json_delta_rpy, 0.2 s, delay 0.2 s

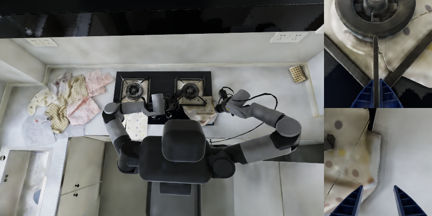R 321 -308 79, 17 4 -98, 21 -98 0, 43. L 377 -14 55, 34 -41 -85, -72 -70 5, 5. Camera 0 4 1196, 28 7 -96, 3 -100 -7

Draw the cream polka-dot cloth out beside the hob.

{"right": {"position": {"x": 0.3, "y": -0.3, "z": -10.2}, "grip": 0.41}, "left": {"position": {"x": 5.7, "y": 0.4, "z": 20.0}, "rotation": {"roll": 0.5, "pitch": 5.9, "yaw": -0.1}, "grip": 0.00}}
